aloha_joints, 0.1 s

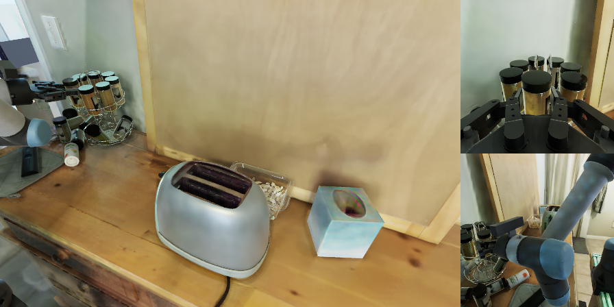R joints -150 -70 127 -222 -137 13, 499 236 217, 94 -30 -17, -31 -95 -3, 40. Camera 35 -561 526, 75 34 -57, 44 -90 5
[-2.617, -1.222, 2.209, -3.874, -2.391, 0.225, 0.47]

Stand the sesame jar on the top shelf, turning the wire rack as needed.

[-2.619, -1.213, 2.213, -3.883, -2.390, 0.225, 0.00]
